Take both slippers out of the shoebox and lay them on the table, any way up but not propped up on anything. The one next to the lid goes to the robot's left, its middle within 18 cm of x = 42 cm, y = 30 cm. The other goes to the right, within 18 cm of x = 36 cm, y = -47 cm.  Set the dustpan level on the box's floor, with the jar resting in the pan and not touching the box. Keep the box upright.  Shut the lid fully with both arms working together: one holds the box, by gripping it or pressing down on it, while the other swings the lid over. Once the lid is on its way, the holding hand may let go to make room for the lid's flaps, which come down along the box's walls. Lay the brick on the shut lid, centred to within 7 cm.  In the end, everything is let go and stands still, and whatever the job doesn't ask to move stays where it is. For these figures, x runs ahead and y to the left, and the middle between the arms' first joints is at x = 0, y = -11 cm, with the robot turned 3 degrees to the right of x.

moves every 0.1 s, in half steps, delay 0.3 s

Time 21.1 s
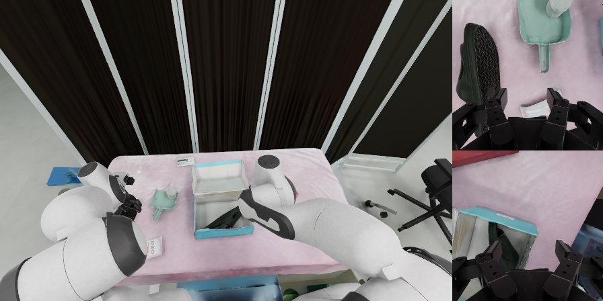C548 R529721364501600501545501411075e567602265 L395731368511599503598490486056e436604278

R426558536498482502500 L546540554488496520500
R440550530498484500500 L536540552490496518500
R446548528498486500500 L522552546494496514500
R456542526498488498500 L506558538496496512500
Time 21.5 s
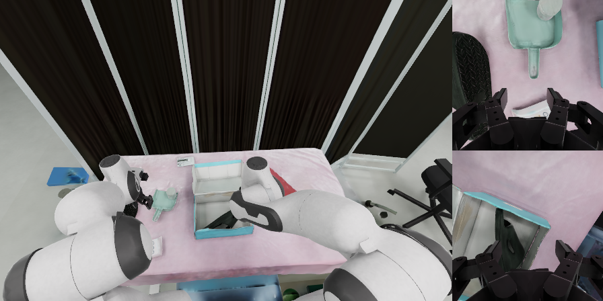C548 R520727367500600501552501415075e563603274 L405732372504600498599496486056e437604281

R460538526498490498500 L498560530496496510500
R462534524498492498500 L496556528498496510500
R466530522498494500500 L498550528498496508500
R470526520 L500542530500496508500
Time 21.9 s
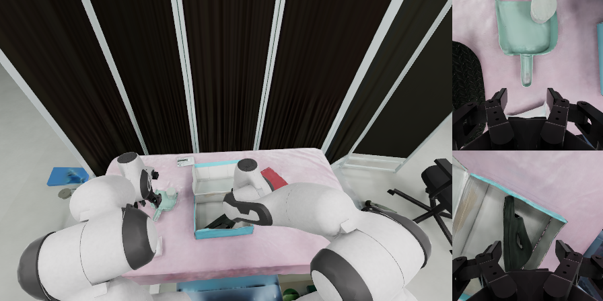C548 R514733369500600500557500418075e560604282 L409737375500600495599499486056e437605286

R474524518500496498500 L500536528500496508500
R476522516 L500534528500498508500
R476522514500496498500 L500534528500498508500
R476522514 L500534528500498508500
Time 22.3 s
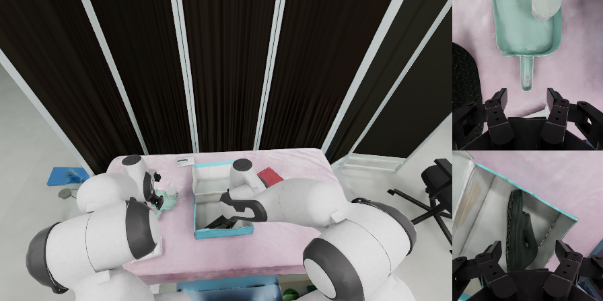C548 R510735370500600499559500419075e559605287 L410742375499600493599500486056e437607291

R480518512 L498530526500498508500
R484516512 L498524524500496508500
R486512510 L496520524502496508500
R488510510 L496516522502498506500
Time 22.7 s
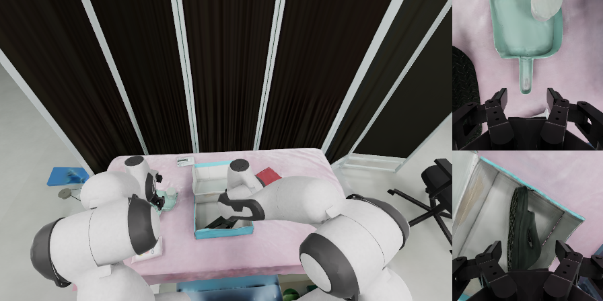C548 R508737371500600499560500420075e558605289 L410745376499600493599500486056e437607293

R490510508 L496516522502498506500
R490510508 L496516522502498506500
R490510506 L496514518
R492508506 L498512514
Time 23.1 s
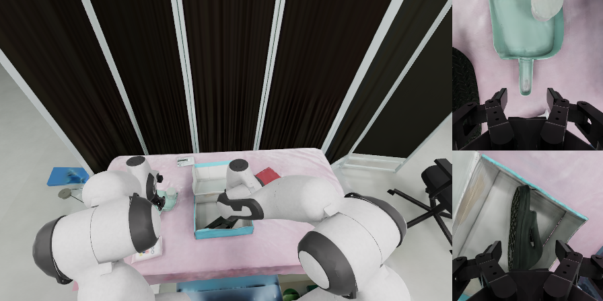C548 R508737371500600499560499420075e557606290 L410745377498600493599501486056e437608294

R496504504 L498508508
L496502502
L496498498
R502496500 L496496496
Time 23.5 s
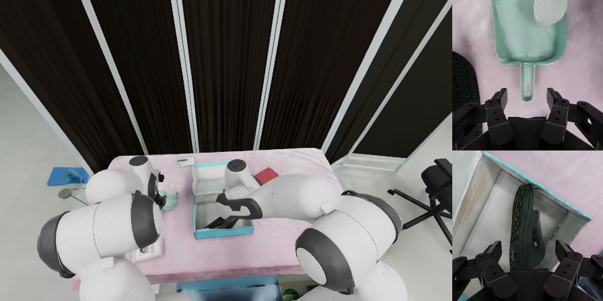C548 R507739372500600499560499420075e557606292 L410747379496600493599503487056e437609296

R504496498 L498494496
R504498498 L498496496
R504498498 L500496496
R504498498 L500496498
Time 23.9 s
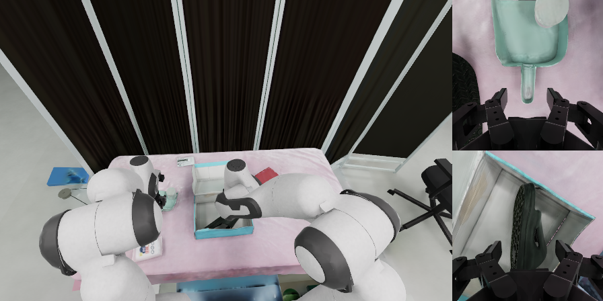C548 R506739373500600499560499420075e556606292 L410748379496600493599503487056e437609297

R504498498 L502496498
R504498498 L502496498
R504498498 L502496498
R504498498 L502496498
R504498498 L502496498
R504498498 L502496496
R504498498 L502498496
R504498498 L502500494
R504498498 L500500494
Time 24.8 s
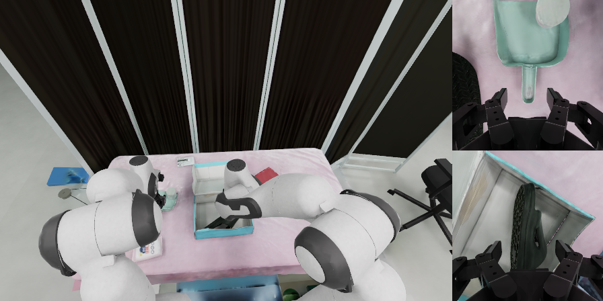C548 R506739373500600499560499420075e556606292 L410747380496600494599504487056e437609297

R504500498 L500502494
R504500496 L500500494
R504500498 L500500496
hold
hold
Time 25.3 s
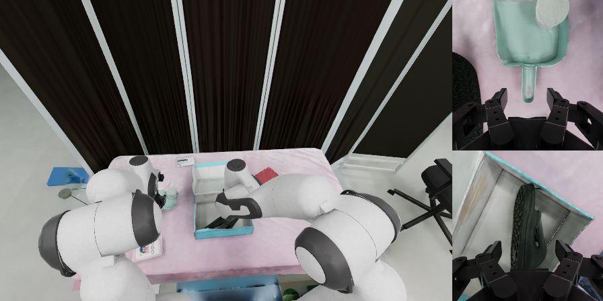C548 R506739372500600499560499420075e557606292 L410747379496600493599504488056e437609297

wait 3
R500528500502500502500 L502530504500502500500
R500550500 L502554508500504500500
R498566500504500502500 L502572512500506500500
R496558502 L502566514
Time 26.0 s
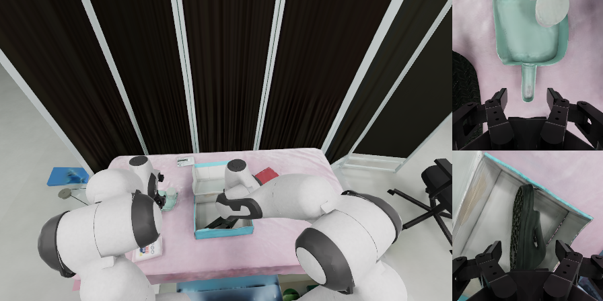C548 R507739372500600500560499420075e556606292 L410747379496600493599503488056e437609297

R494556506 L500566516
R490550508 L498560516
R490546510 L498554518
R490542508 L498550518
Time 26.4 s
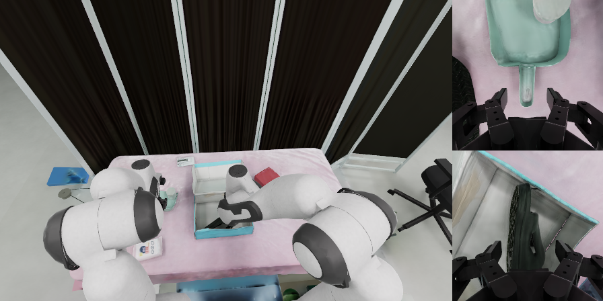C548 R508746371500600501561500420075e556607295 L411754378495600493599504486056e436611301

R490538508 L498544520
R490534508 L498540520
R490532508 L498538520
R488532508 L498538522
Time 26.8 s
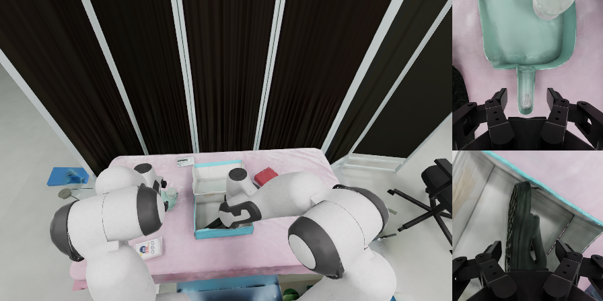C548 R508750371500600501561501420075e555609299 L411759378495600493599504485056e436613305

R488532508 L498538522
R488528508 L498534522
R488522508 L498528522
R488516508 L498522522
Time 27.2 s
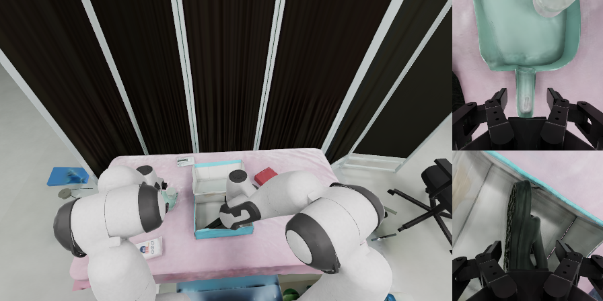C548 R508753371500600501560501420075e554610301 L411762377495600493599504485056e435614307

R488514508 L498518522
R486512508 L498518522
R488512506 L500516520
R490510506 L502514514
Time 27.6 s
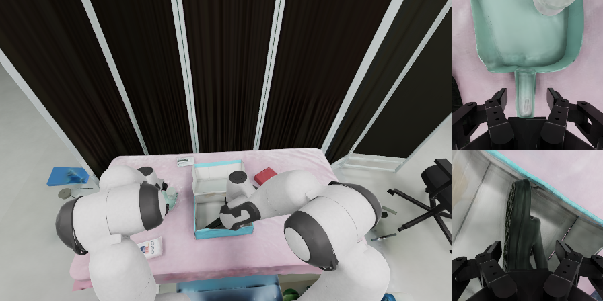C548 R508754371500600501560501420075e554611302 L410764378495600493599504485056e435615308

R492506506 L502510508
R496502506 L502504502
R498498504
L500494498
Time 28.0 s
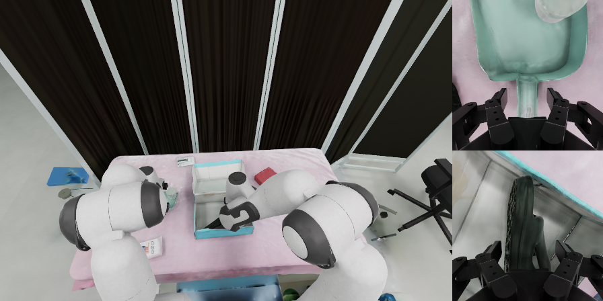C548 R507756372500600501560501420075e553611303 L410766380495600493599504485056e435617311

L498494498
L498494498
L500494496
L500494496
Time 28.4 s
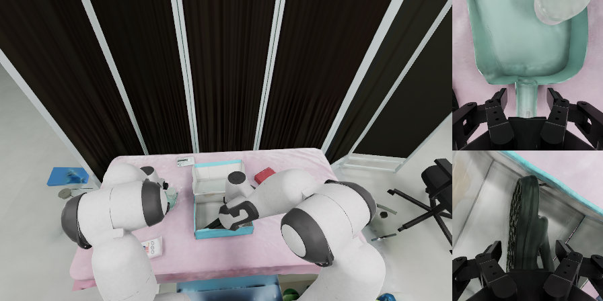C548 R507756373499600501560502420075e553612304 L410766381495600493599504485056e435617311

L502494496
L502494496
L502494496
L502496496
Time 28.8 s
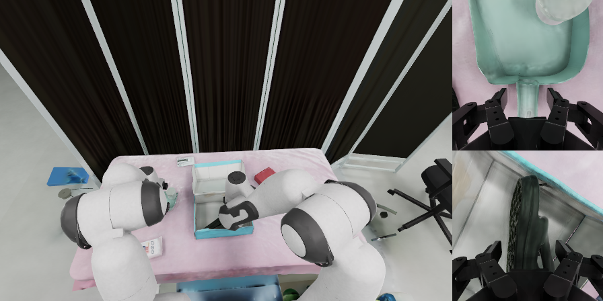C548 R507756373499600501560502420075e553612304 L410766381495600494599504485056e435617311

L502496496
L502498494
L502500494
L502500494
L500500494
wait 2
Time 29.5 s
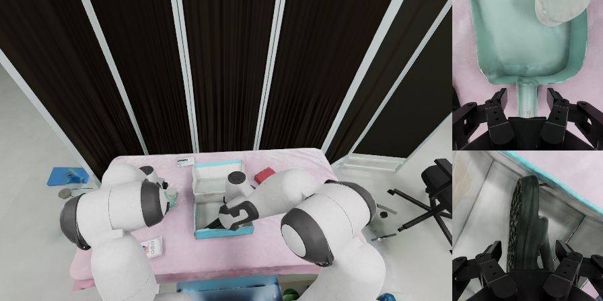C548 R507756373499600501560502420075e553612304 L410766381496600494599504485056e435617311

hold
hold
hold
R500498498500500500460 L500500500500500500460
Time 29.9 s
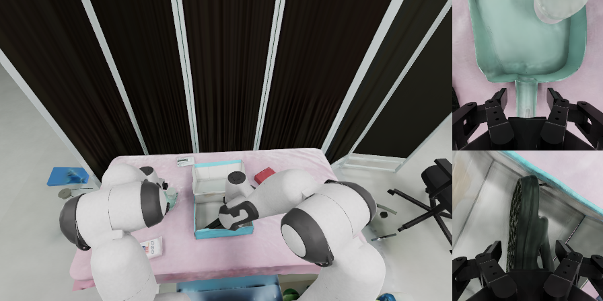C548 R507756373499600501560501420075e553612304 L410766380496600494599503485056e435617311

R500500498500500500460 L500500500500500500460
R500500498500500500460 L500500500500500500460
R500500498500500500460 L500500500500500500460
R500502500502500502460 L500500500500500500467
R500502500500500502460 L500500500500500500474
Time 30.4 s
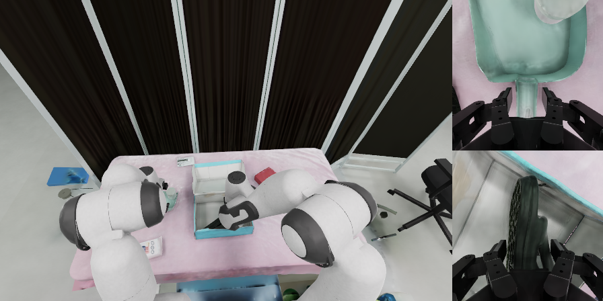C548 R507755372500600501560501420053e553611304 L410766380496600494599503485033e435617311

R500502500500500502460 L500500500500500500475
R500502500500500502460 L500500500500500500475
hold
hold
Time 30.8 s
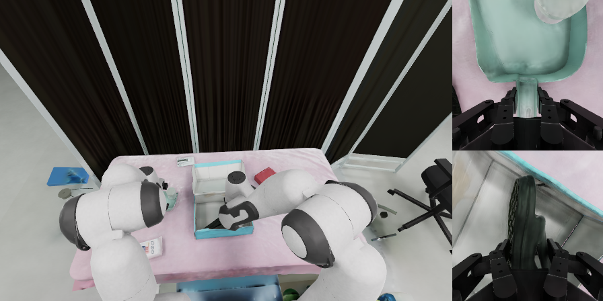C548 R507755372500600501560501420051e553611303 L410766380496600494599503485026e435617310

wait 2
R496466510 L500474500
R492432520 L500448500
R492396520 L500406500
R492370520 L500374498
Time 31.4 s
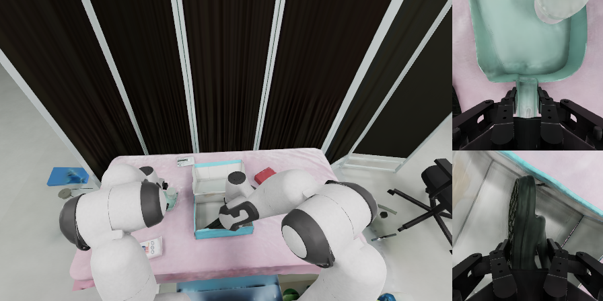C548 R507755372499600501560502420051e553611302 L410765380496600494599503485026e435616309

R492358516 L500352496
R492356512 L498342494
R494360508 L498344492
R494364506 L496348492
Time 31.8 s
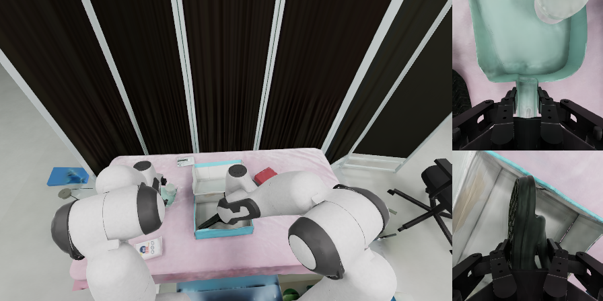C548 R506741375499600502559502420051e556608295 L411752381496600494599503485026e436611301

R494402506 L496394494
R496440504 L494438498
R496472502 L494478500
R496490502 L494500500494502502490
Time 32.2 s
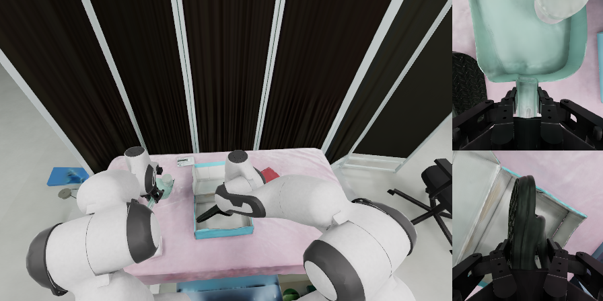C548 R506723376499600503559503420051e559604285 L411730380497600495599502485026e438606287

R496494504 L494506502494502502490
R494492504 L492506502494502504490
R494492506 L492506506
R494492508 L496504508
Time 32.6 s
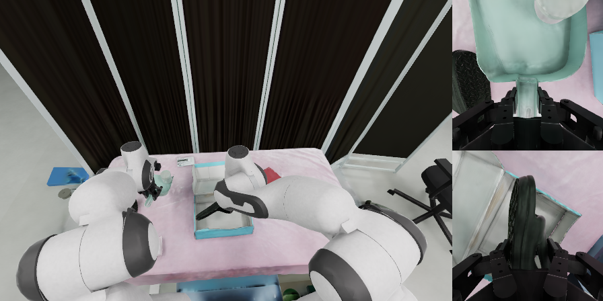C548 R506720375499600503560503420051e560604282 L411726380497600495599502485026e439604283

R494496508 L498500510
R496500506 L500498510
R498504502 L500498506
R498504500
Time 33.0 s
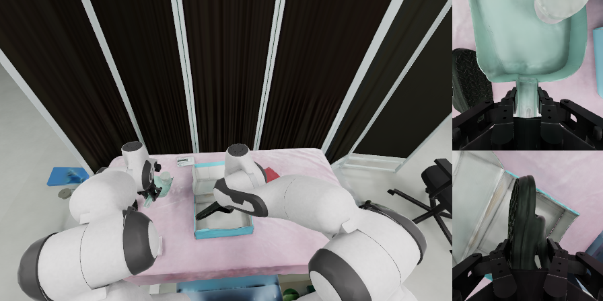C548 R506719376499600502560502420051e560604282 L410727380496600493599503484026e439605284

hold
hold
hold
hold
